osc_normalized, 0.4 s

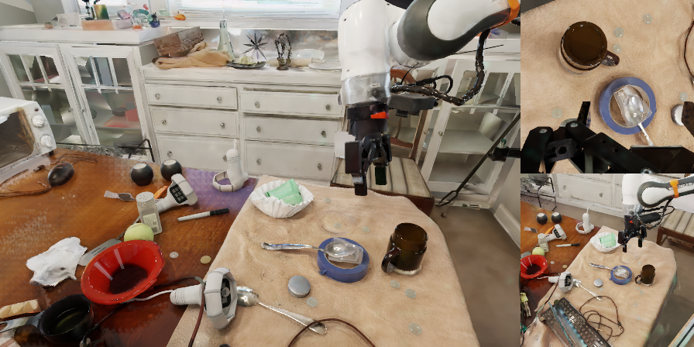R 451 -5 174, -29 26 -92, 22 95 20, 84. Camera 383 528 511, 44 -73 -52, -85 -52 0

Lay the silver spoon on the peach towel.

[0.226, 0.176, -0.043, -0.110, -0.249, 0.346, -1.00]
